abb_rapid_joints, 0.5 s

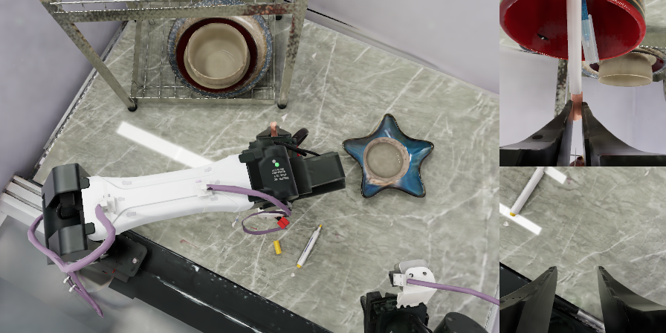R joints 3 36 35 -54 -18 -24, 160 -256 134, 53 35 -77, 55 -83 1, 46. L joints -52 113 99 -66 -31 103, 352 47 183, 50 19 -85, -46 89 -7, 11. Camera 153 -3 777, 20 11 -97, 43 -90 -1
T_ROB_R: MoveAbsJ [3.2,36.1,34.7,-53.8,-18.3,-23.5], vmax, fine, tool0;
T_ROB_R: g_MoveTo 45.7;
T_ROB_L: MoveAbsJ [-51.7,113.1,99.3,-66.5,-31.3,102.8], vmax, fine, tool0;
T_ROB_L: g_MoveTo 10.8;

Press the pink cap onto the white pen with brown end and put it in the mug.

T_ROB_R: MoveAbsJ [-16.6,39.6,45.7,-72.1,-32.1,-48.7], vmax, fine, tool0;
T_ROB_R: g_MoveTo 30.5;
T_ROB_L: MoveAbsJ [-53.5,112.0,92.3,-57.8,-31.9,100.7], vmax, fine, tool0;
T_ROB_L: g_MoveTo 0.0;
